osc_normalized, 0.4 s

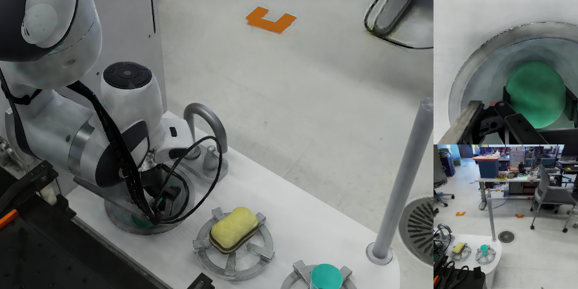R 534 183 -23, 3 3 -100, -18 98 3, 54. Camera 135 -335 878, 50 44 -75, 66 -75 0

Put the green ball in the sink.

[0.000, -0.002, -0.002, 0.000, 0.000, 0.000, 0.68]
